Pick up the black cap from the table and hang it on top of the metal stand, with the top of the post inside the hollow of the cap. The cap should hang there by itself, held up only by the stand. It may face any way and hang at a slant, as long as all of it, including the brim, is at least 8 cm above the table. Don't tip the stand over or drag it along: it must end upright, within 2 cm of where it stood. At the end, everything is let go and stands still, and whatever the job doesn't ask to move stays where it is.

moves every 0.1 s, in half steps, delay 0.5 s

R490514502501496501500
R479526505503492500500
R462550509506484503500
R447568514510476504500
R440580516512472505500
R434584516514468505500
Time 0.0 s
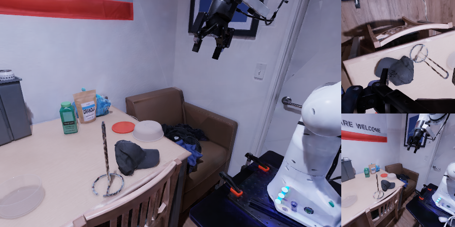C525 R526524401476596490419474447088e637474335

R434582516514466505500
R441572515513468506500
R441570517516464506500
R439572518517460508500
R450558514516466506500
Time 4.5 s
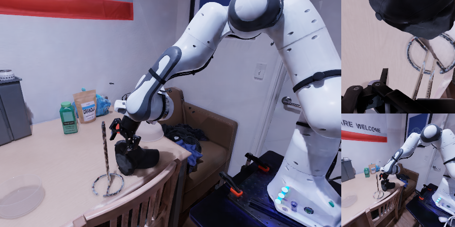C525 R448627420458591498576535445088e553493396

R491512508503496505500
R492506506504496504500
R492502506503496503500
R492500506
R493498507
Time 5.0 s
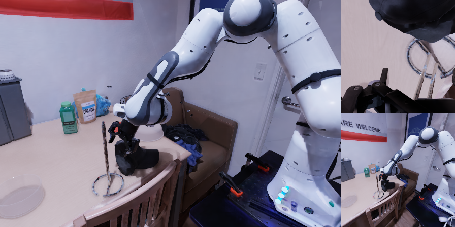C525 R447631420457590498578536448088e551496398

R495498506
R496500504
R496500504
R499500504
hold
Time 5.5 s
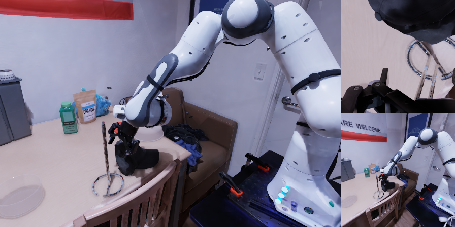C525 R447632420457590498578536449088e550497399

hold
hold
hold
hold
hold
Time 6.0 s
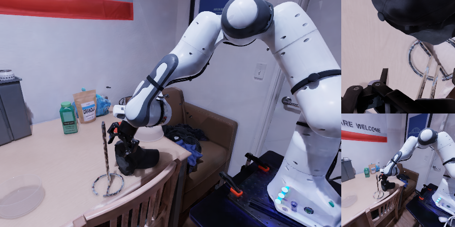C525 R446632421456590498578537450088e550497400

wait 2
R503514497
R503528494
R502556491
R501580490
R498568493
R491570498
R487562499
R486546501
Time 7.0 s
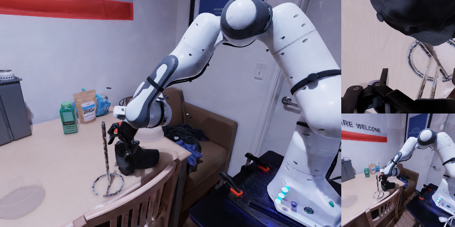C525 R446634421456590498578537450088e550499400

R486544501
R487540499
R489532501
R493528499
R496526499
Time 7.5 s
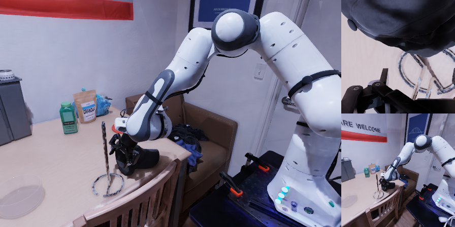C525 R447646419456590498578537450088e546507403

R499520499
R499518499
R500518500
R500516500
R500516500
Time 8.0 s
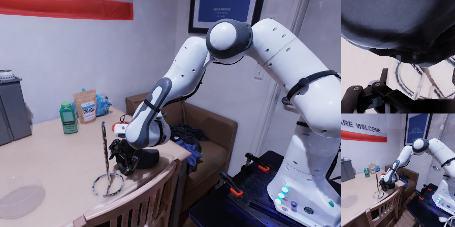C525 R446653419456590498578537450088e544513405

R500514500
R500512500
R500508500
R500506500
R499504501
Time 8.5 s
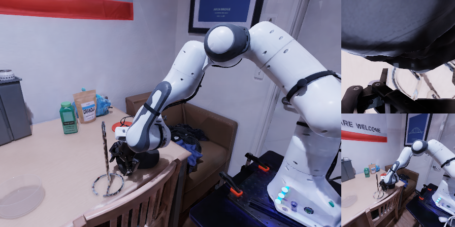C525 R447656419456590498578537450088e543515405

hold
hold
hold
hold
hold
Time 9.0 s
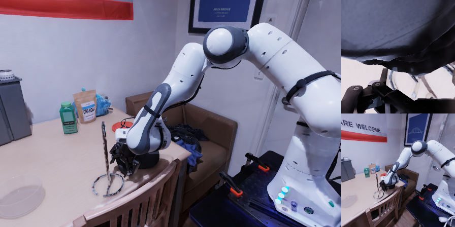C525 R447657419456590499578537450088e543516406

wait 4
R507500498501498499500
R515502498503494497500
R535502499508484488500
R552504501512476481500
R571502505517470472500
R581496505521466465500
R587488505525466460500
R592486508527466457500
R593484511527468457500
R591482515529470459500
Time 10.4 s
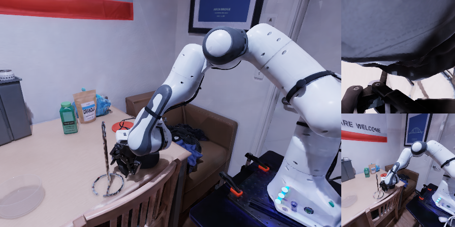C525 R449659419458591499583537458088e542516405

R589480518530472460500
R585480522531474463500
R579476523532476464500
R576474523534478466500
R572472524535478467500
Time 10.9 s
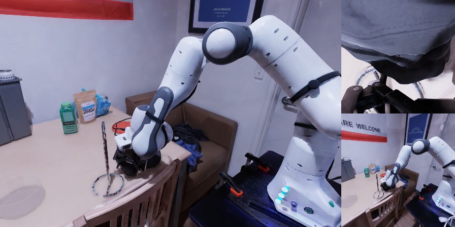C525 R458660420476597506596525485088e538511392

R565472523534480471500
R551474518526488477500
R542478519524492482500
R535480521522494485500
R534478522523494486500
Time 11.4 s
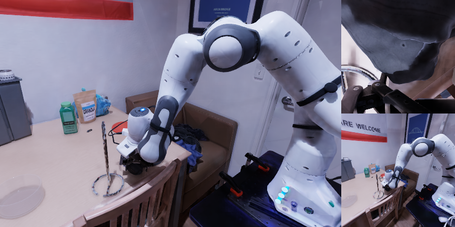C525 R469660424493597523599505510088e535509377

R529480518519496488500
R529478518521496489500
R528478517521496489500
R525476517519498490500
R522476514515500492500
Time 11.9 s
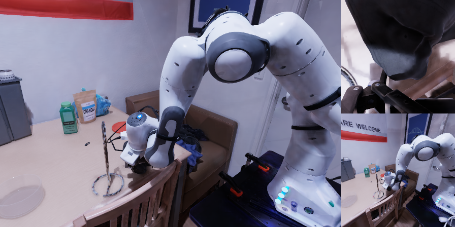C525 R476659427501593537597490523088e534510364

R518476510512502495500
R513476509508506497500
R512476508507508498500
R510476507506508500500
R509476508506508500500
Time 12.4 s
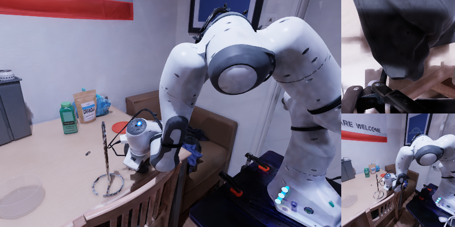C525 R479659429503589546594481529088e533512357

R507478504504506501500
R506484500
R504488496
R503492494
R501494496
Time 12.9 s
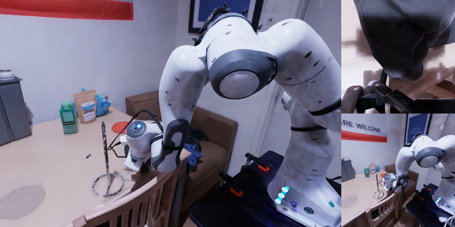C525 R480658430505587549593478529088e533513354

R500494497
hold
hold
hold
hold
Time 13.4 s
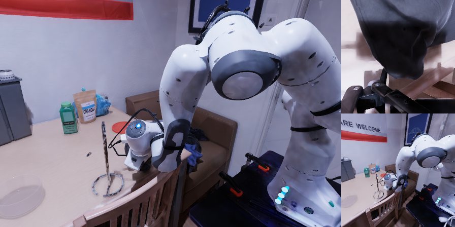C525 R481656430506586551594478527088e533513352

hold
hold
hold
hold
hold
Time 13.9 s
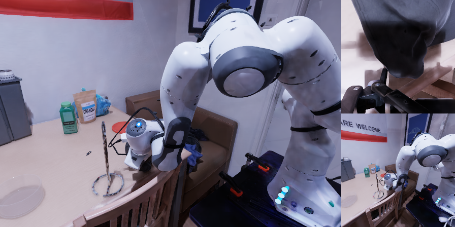C525 R481656430506586550594478527088e534512353

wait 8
R483504498500506503500
R469506499503512505500
R457510499506522508500
R450516501508528512500
R462520501508524509500
R468528509506518508500
R475532513504512504500
R480530514504510504500
R487530515503508503500
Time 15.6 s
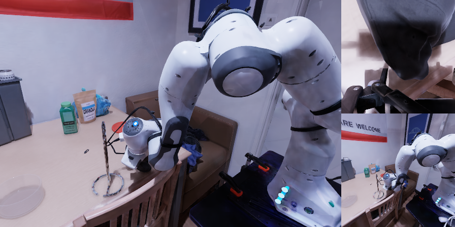C525 R478655430506586550595480522088e533512353

R494528516503508503500
R498526511503506503500
R499524510503506503500
R499522510503506503500
R498520509502506504500
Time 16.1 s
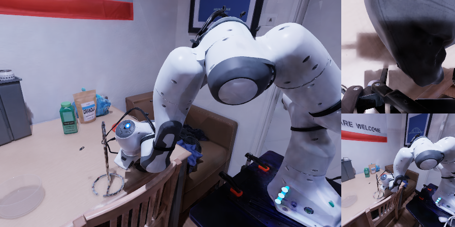C525 R473657431507585551597482515088e532516354

R498520509502504504500
R497518506
R495518503
R493518502
R492516500
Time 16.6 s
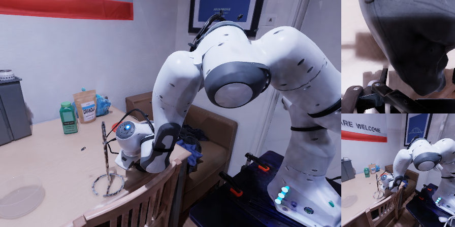C525 R474659433508585552597482514088e531518355

R492516500
R490516499
R492516500
R493512499
R494506500
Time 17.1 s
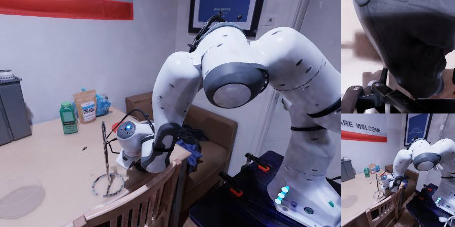C525 R475659435509585552597482514088e531519355

hold
hold
R500494500
R503494500
R503496500
R503496500
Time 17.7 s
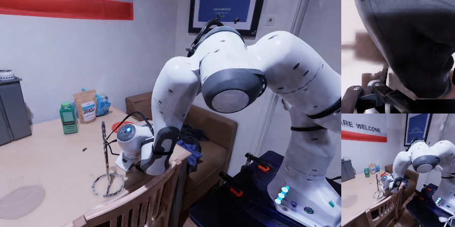C525 R474662435508585552598483513088e530521355

R503496500
R503496500
R503496500
R503496500
R503496500
R503496500
R504496498
R504498498
R506498500
R506498500
R504498498
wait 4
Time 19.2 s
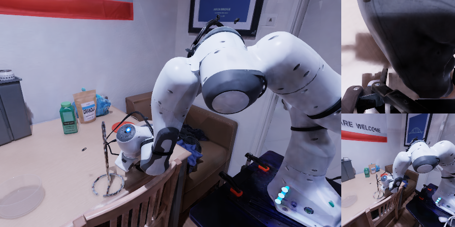C525 R473662435507585552598484513088e530521355

hold
hold
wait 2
R500502500500500500460
R500502500500500500460
R500502500500500500460
